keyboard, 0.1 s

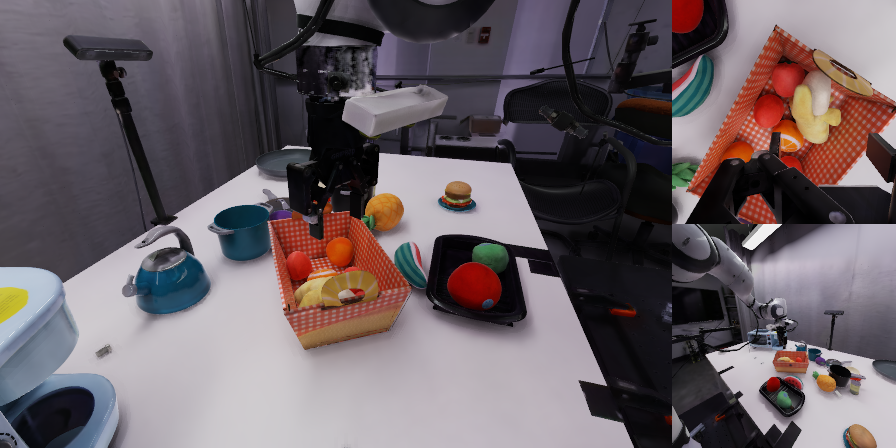R 0 220 397, 0 100 -1, -69 -1 -72, 76. Camera 401, -1 48 88, 100 1 0

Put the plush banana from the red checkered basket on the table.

> a2 f2 s1 x1
